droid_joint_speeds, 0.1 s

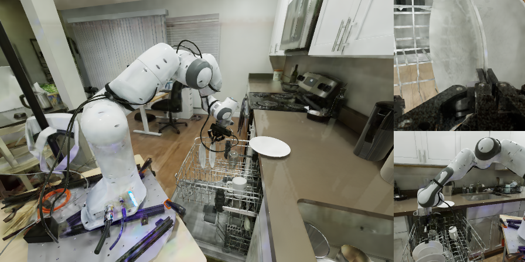R joints -4 53 19 -92 3 135 -33, 613 195 -111, -21 26 -94, -61 72 33, 5. Camera -17 -513 452, 51 73 -44, 82 -58 -1

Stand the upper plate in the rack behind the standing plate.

[0.02, 0.05, -0.02, 0.02, -0.01, 0.03, 0.00, 1.00]
